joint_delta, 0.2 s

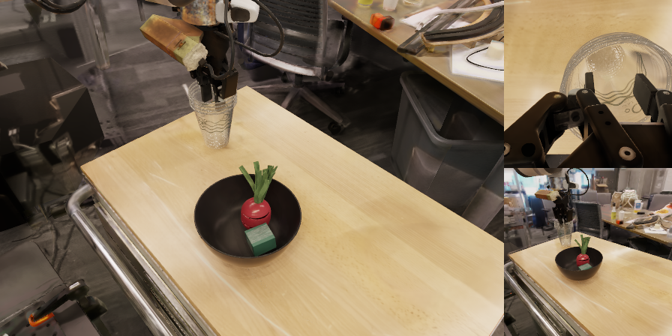R joints 12 15 5 -109 -2 124 19, 583 180 106, 0 0 -100, 0 100 0, 43. Camera 211 -345 542, 48 53 -70, 74 -67 0

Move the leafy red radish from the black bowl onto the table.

R499481499518504462503499
